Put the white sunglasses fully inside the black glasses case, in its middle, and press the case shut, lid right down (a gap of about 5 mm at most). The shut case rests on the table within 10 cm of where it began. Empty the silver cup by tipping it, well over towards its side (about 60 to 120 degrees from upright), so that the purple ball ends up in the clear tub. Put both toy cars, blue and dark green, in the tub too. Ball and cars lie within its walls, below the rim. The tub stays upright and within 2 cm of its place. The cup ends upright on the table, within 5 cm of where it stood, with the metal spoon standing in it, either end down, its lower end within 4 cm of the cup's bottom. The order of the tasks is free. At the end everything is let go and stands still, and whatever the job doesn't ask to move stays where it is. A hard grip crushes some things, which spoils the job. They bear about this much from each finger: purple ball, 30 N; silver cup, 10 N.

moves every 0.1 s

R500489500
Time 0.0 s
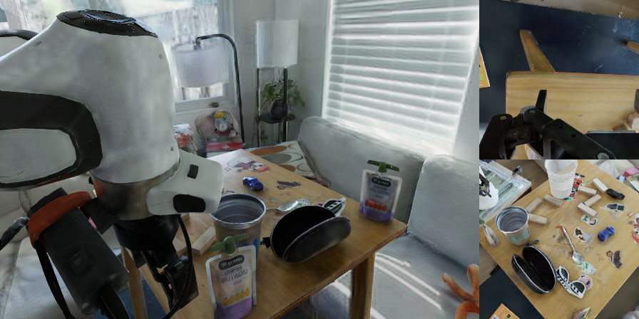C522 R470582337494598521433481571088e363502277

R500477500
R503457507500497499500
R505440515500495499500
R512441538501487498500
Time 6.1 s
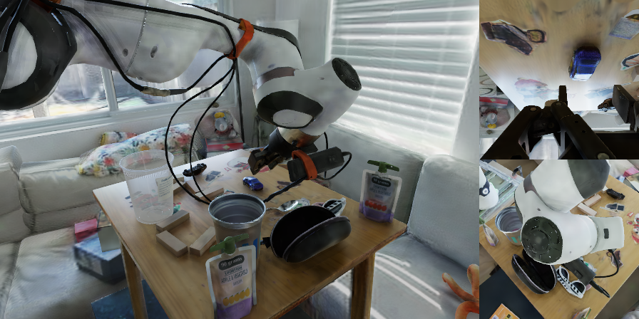C522 R513582436463574556416499446052e434505344

R492527506500504499500
R493523505500504498500
R495519504500503498500
R495516504500503498500
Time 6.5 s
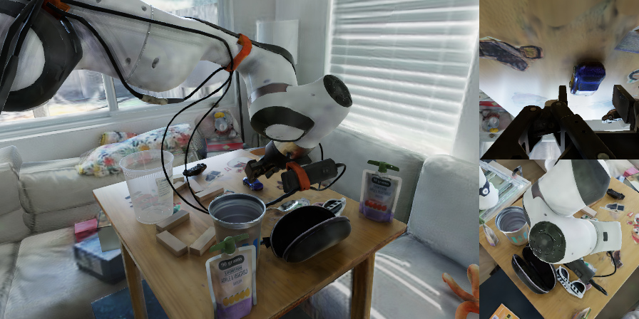C522 R511590438464574557415498448052e434506346

R496513503500503498500
R497512502500502498500
R497512502
R497512502
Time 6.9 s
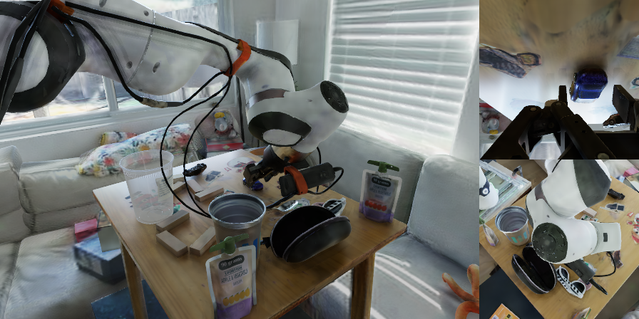C522 R510593439464574556415498448052e434506347

R497513503
R497512502501502498500
R498509501501502498500
R499506500500502498500
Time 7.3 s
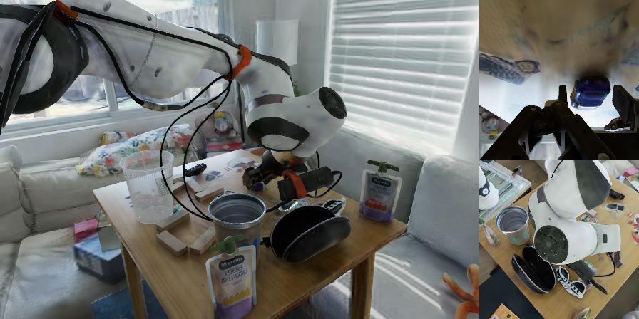C522 R509595440464574557415498448052e434507347

R499504500500502498500
R499503500500502498500
R499503500500502498500
R498503499
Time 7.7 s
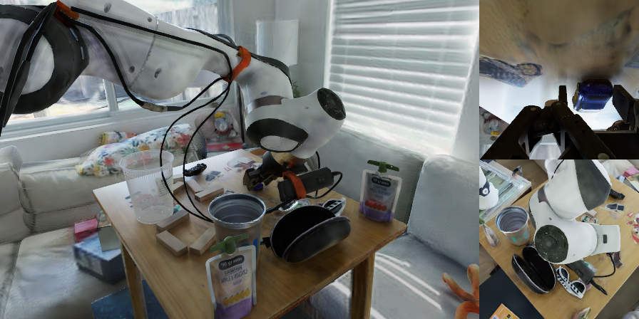C522 R510596440465574557414499448052e434507347

R497501499500501499470
R497499498501501500470
R497498497500501500472
R497499497500500500482
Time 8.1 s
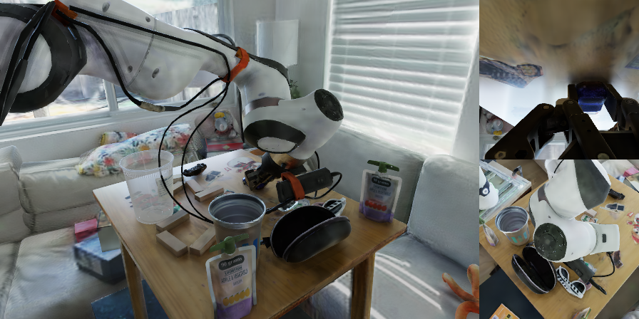C522 R510596441466574558414500450033e433506347

R497499498500500500488
R498499498500500500488
R499499499500500500488
hold
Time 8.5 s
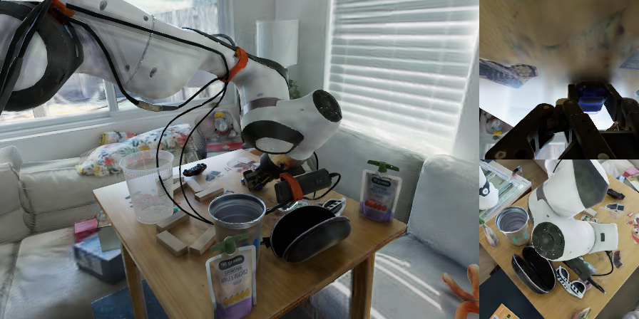C522 R509596440466574558414500450033e433506347

hold
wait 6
R503490497
R505480493
R498467487495500498490
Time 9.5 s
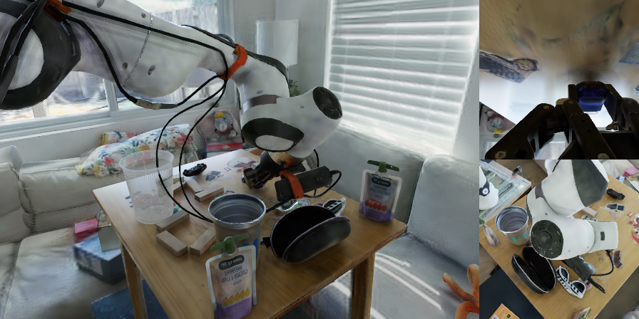C522 R509594439467574558414501450033e432504345

R490457481491500496490
R472449475484500493490
R455444472478500490490
R443443468475501488490
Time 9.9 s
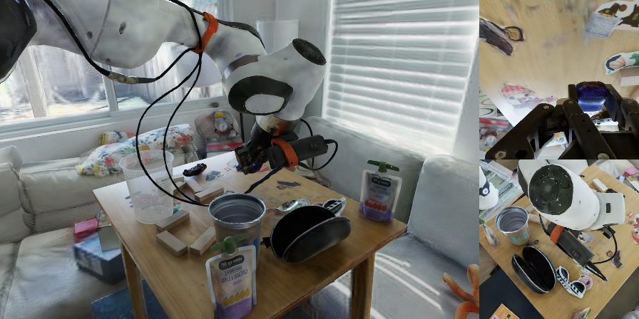C522 R504579434474586544415501448033e424498338

R439443467474502486490
R440445465474503485490
R442448463474504485490
R442450461473504486490
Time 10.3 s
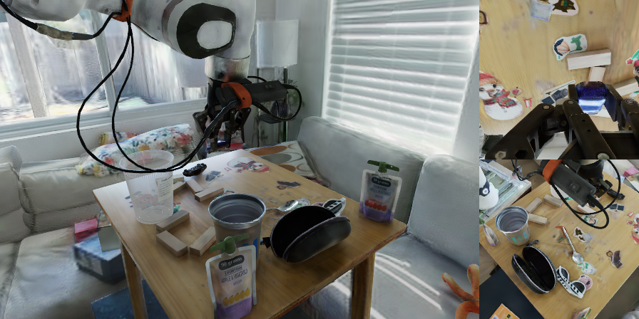C522 R486561426489597520415502447033e411490325

R444450460473504486490
R445455460471504484490
R446459460470505483490
R448476462469505482490
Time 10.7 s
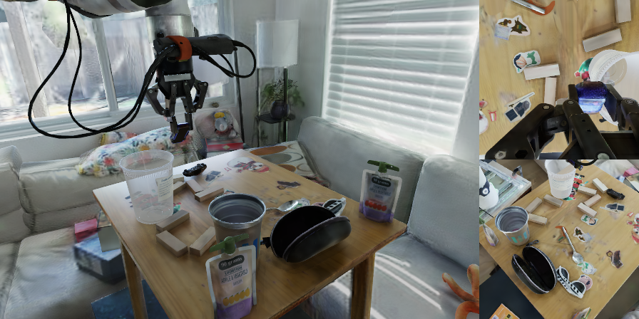C522 R466548415505600492416500446033e404488317

R450491464469505481490
R462503471474505484490
R472509476479505487490
R488507482486505491490
